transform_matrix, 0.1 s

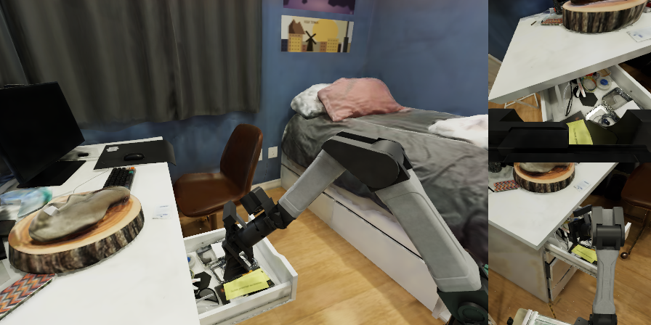R 401 298 -31, 24 77 -59, 91 -39 -14, 73. Camera -74 463 497, 84 -39 -39, -43 -90 -2
matrix: 0.338 0.911 0.237 0.401 0.502 -0.388 0.773 0.298 0.796 -0.142 -0.588 -0.031; gripper: 0.073

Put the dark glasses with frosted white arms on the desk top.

matrix: 0.343 0.915 0.212 0.395 0.513 -0.371 0.774 0.298 0.787 -0.156 -0.596 -0.043
